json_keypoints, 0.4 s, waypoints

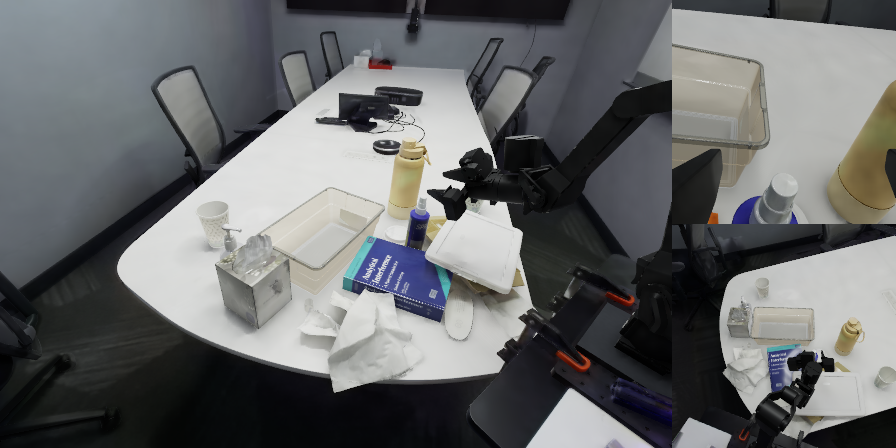R 449 -68 241, 95 9 -30, 17 -95 26, 70. Camera 70 572 602, 63 -53 -57, -63 -77 3
{"arm": {"points": [335.1, -78.5, 276.5, 441.6, -25.4, 229.0, 456.9, -110.4, 252.7]}}

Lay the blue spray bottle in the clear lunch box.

{"arm": {"points": [344.0, -62.3, 231.4, 459.8, -22.2, 194.3, 459.2, -111.1, 204.0]}}
